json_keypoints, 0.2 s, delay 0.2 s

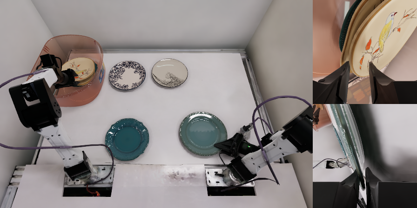R 133 -277 23, 50 75 -44, -30 -32 -90, 8. L 478 451 77, 50 13 -85, 83 22 52, 30. Camera -109 11 854, 49 0 -87, 0 -100 0
{"right": {"points": [72.6, -366.5, 75.9, 137.1, -272.7, 35.8, 128.7, -281.5, 11.1]}, "left": {"points": [417.8, 435.3, 179.3, 498.7, 456.4, 89.7, 457.6, 445.5, 63.9]}}

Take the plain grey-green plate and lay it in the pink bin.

{"right": {"points": [76.3, -371.1, 76.6, 141.5, -280.6, 31.0, 135.8, -287.7, 13.2]}, "left": {"points": [383.4, 425.3, 210.2, 462.6, 445.0, 118.8, 421.0, 434.4, 93.9]}}
